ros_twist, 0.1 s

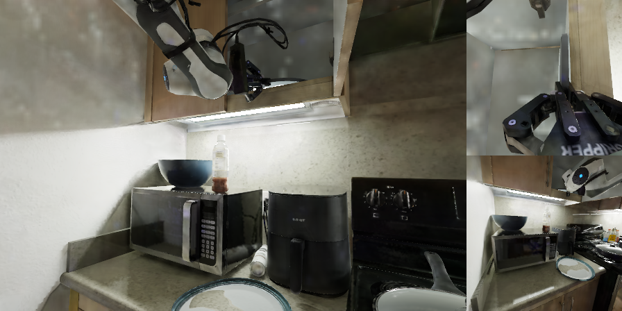R 699 -57 665, 81 -56 18, 19 -5 -98, 11. Camera -30 -286 359, 90 43 7, 43 -90 1

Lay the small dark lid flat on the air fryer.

twist: {linear: {x: -0.001, y: 0.004, z: -0.006}, angular: {x: 0.00, y: 0.00, z: 0.00}}
gripper: {position: 0.000}
